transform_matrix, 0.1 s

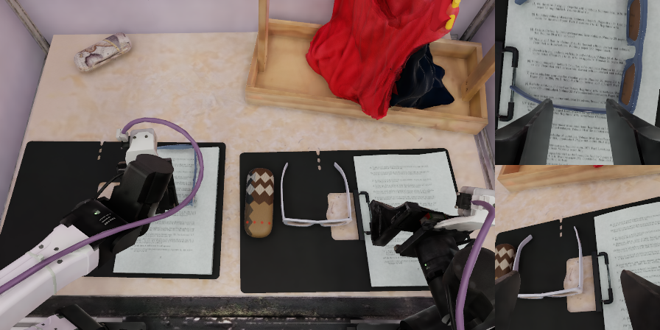R 209 -260 205, 96 8 -28, -2 -95 -32, 87. L 286 186 109, 73 5 -68, 9 -100 2, 46. Camera 3 -17 841, 41 3 -91, 1 -100 -3
right matrix: 0.289 -0.017 0.957 0.209 -0.316 -0.946 0.079 -0.260 0.904 -0.325 -0.279 0.205; gripper: 0.087
left matrix: 0.679 0.091 0.729 0.286 0.076 -0.996 0.054 0.186 0.731 0.018 -0.683 0.109; gripper: 0.046

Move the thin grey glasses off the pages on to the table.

left matrix: 0.739 0.010 0.673 0.328 -0.039 -0.998 0.057 0.145 0.672 -0.068 -0.737 0.098
